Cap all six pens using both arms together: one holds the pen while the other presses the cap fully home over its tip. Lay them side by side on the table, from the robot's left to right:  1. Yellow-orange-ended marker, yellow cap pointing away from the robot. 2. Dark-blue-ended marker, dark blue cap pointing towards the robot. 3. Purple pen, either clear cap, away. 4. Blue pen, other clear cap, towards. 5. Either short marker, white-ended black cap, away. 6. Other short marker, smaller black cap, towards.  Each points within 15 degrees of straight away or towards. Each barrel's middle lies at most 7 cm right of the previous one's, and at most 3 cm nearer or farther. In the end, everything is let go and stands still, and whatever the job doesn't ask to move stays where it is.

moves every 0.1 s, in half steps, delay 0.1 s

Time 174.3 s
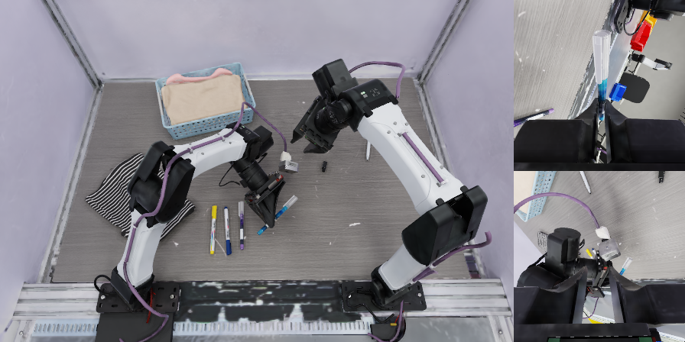C560 R523680372474589538581541458034 L507711330560551439539414467008

R486534585514484464500
R486540583514484464500
R485546581516486466500 L500500500503502497493
R483550579516486466500 L499500498505504496493
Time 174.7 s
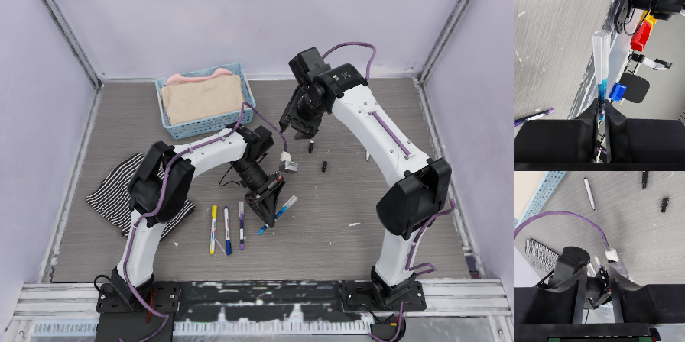C560 R517685383481590539590532469034 L507711330560551439539414467008

R483552579517488467500 L499502498507506496493
R478554579518488469500 L497504497512510495493
R476558577520488470500 L495508497516512494493
R476560577519490473500 L492508496519514494493
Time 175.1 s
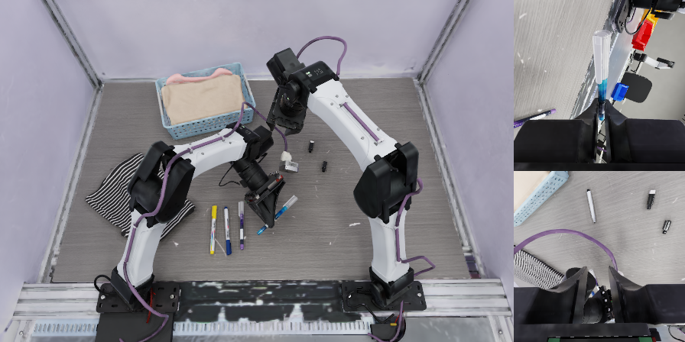C560 R511694391489591540595521479034 L506711331560552439537414464008

R475564576521490475500 L490508495523518493493
R473568570520490478500 L492508494528522492493
R469572563519490476500 L492508491531526490493
R472572560520492478500 L489510491533528490493
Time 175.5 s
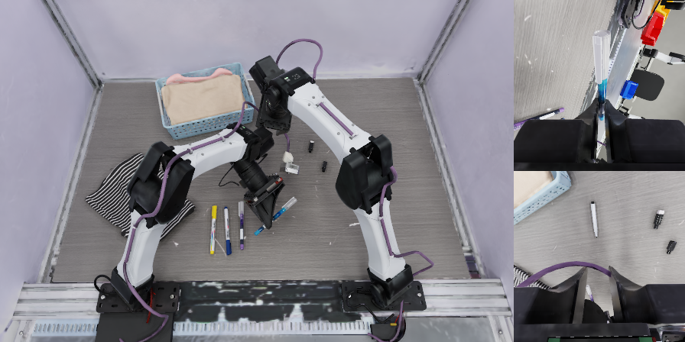C560 R506705398495591542598512487034 L505713330557556439533417454008

R475570563523494481500 L488512492533530490493
R484564558521496482500 L486514493532530491493
R490566553521498485500 L486516496535534489493
R496570545520498486500 L483518496538538489493
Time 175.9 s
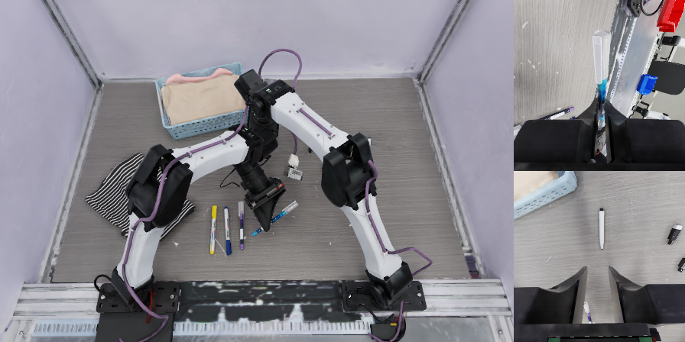C560 R500717402498589545600505494034 L504715329552562441522424440008

R503562537518502490500 L480518498541542489493
R509558529515504490500 L482516500542544488493
R512540527512504492500 L481516503542546488493
R515526527512506492500 L480516504541546489493
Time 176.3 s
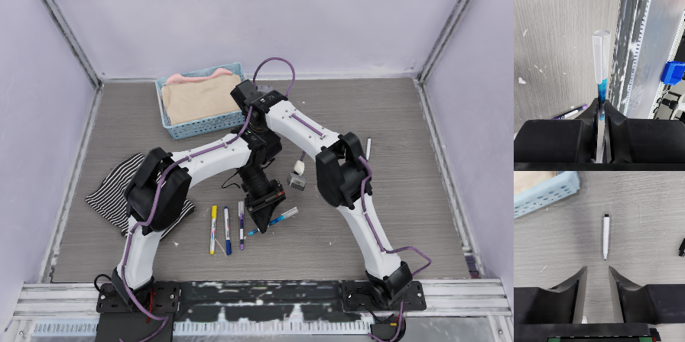C560 R498724404499588548600503497034 L502717329544570444507435424008

R515516524509506492500 L480516507542548491493
R518516521509506492500 L481514508542548491493
R518516519508506491500 L482514510539550491493
R518516519508506491500 L482512513539550491493
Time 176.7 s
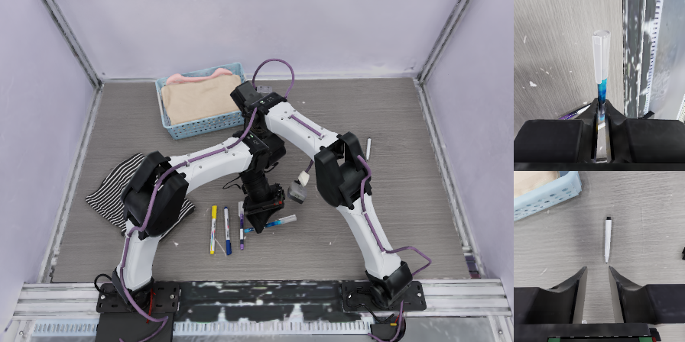C560 R498725405499587549600504497034 L499719330536578448487449415008

R519514516506506492500 L484512516539550491493
R516512510505504493500 L484512516538552492493
R512508505 L489508517538552492493
R507502505 L491508521538554492493
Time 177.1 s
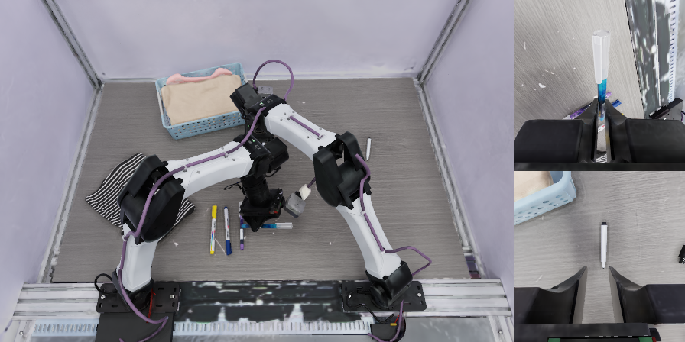C560 R499727407502586552600500495034 L497721331528584454466464413008

R502496506 L491508521536554493493
R503496503 L491506521536554493493
R501496502 L492504522536554493493
L494504524536554493493
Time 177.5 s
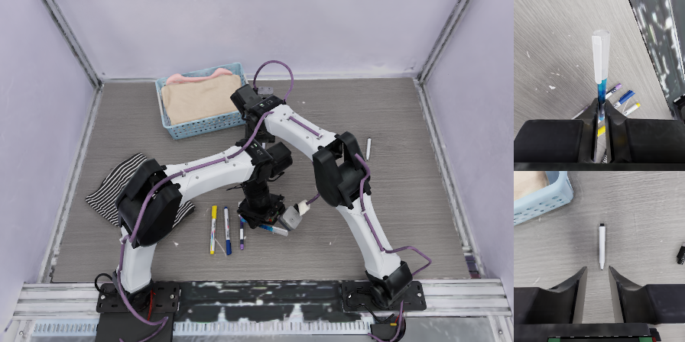C560 R500728407503585552600499495034 L495721333520590461444478420008

L498502525536554496493
L501502526536556496493
L501504526534556497493
L499504524533556499493
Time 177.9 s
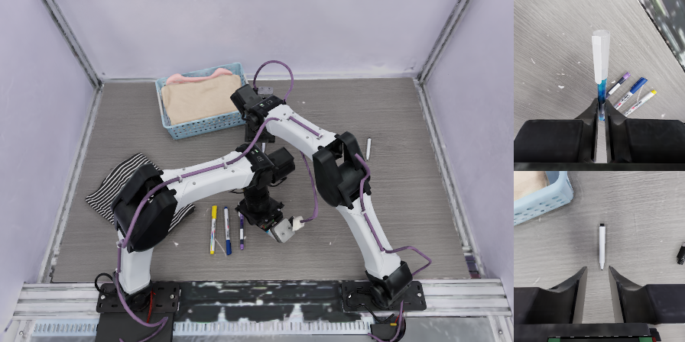C560 R500728407503585552600499495034 L495722335513594470426489434008

L501502526533556499493
L502502524533556499493
L504502523533558501493
L504504523533558501493
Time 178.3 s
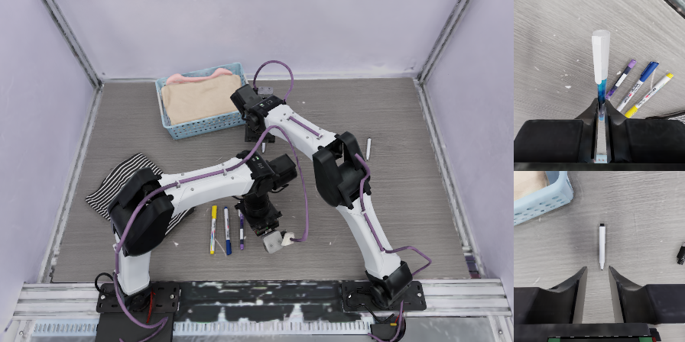C560 R500728407503585552600499495034 L494722337507598479411497454008

L507506523531556503493
L507512523529554504493
L505518522527548504493
L506522519524538503493
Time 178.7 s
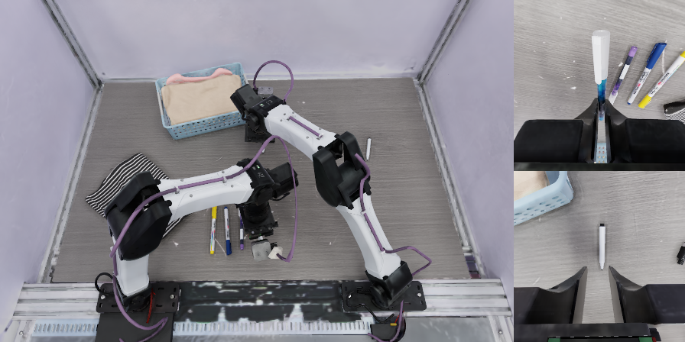C560 R500728407503585552600499495034 L494723339501599489403499477008

L506522516520530502493
L509512516516522500493
L510510515513514497493
L509512511510510497493
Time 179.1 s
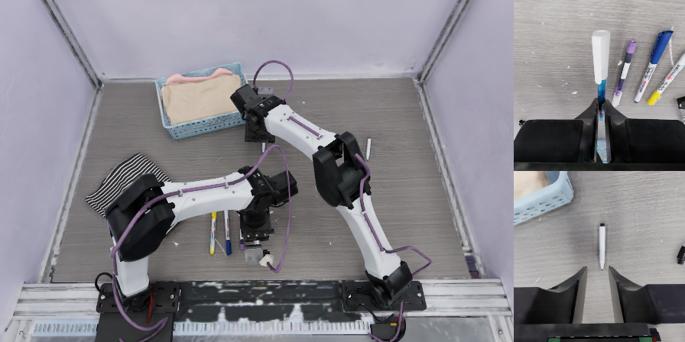C560 R500728407503585552600499495034 L494727340499600495400498490008

L506516508509506498493
L505518506507504499493
L506512508507504499493
L505510506506504500493
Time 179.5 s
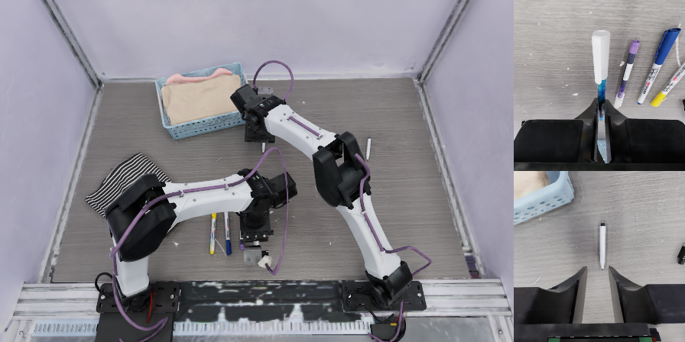C560 R499728407503585552600500495034 L494729340500600497400499492008

L504508505506504500493
L503508503
L503508503
L503506503
